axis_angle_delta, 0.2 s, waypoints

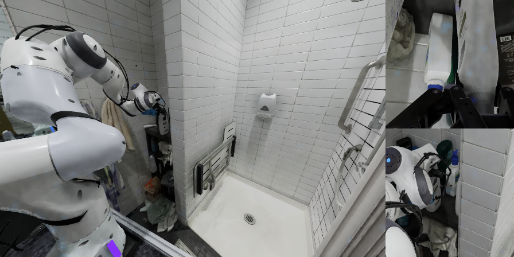R 744 296 302, 73 -1 -68, 1 100 0, 34. Camera -87 -360 544, 86 38 -34, 41 -91 0

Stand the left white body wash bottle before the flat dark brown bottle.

position: 0.0 0.0 1.8; rotation: 0.25 0.74 -0.62 0.7; gripper: 0.1
